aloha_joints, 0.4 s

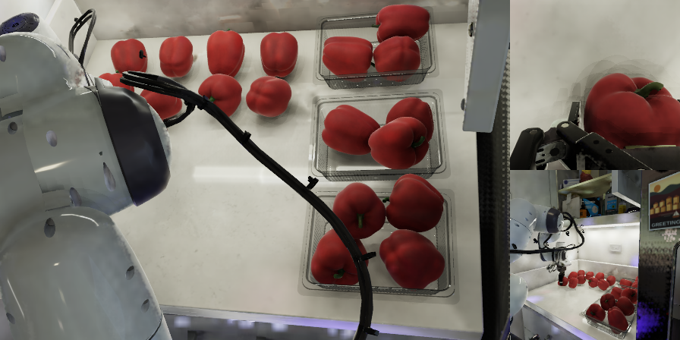R joints 11 37 15 -98 -10 140 87, 639 304 23, 9 10 -99, 84 52 13, 87. Camera -34 -200 848, 57 18 -80, 1 -98 -21
[0.194, 0.643, 0.265, -1.708, -0.171, 2.447, 1.517, 1.00]

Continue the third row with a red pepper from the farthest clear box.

[0.197, 0.641, 0.261, -1.707, -0.173, 2.444, 1.528, 1.00]
